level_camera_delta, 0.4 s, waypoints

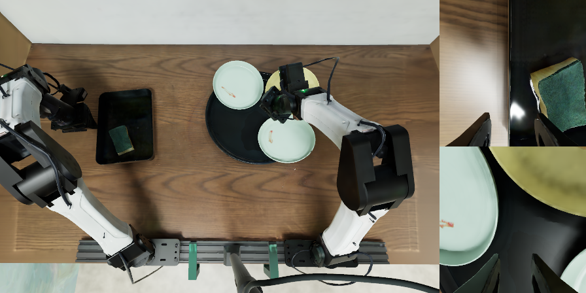R 153 725 388, -29 88 38, 72 46 -52, 24. L -412 699 305, 18 98 5, 97 -19 12, 32. Camera 787, 0 95 32, 100 0 0

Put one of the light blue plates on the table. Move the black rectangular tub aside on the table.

R498502513497503505499 L497506508496502503499
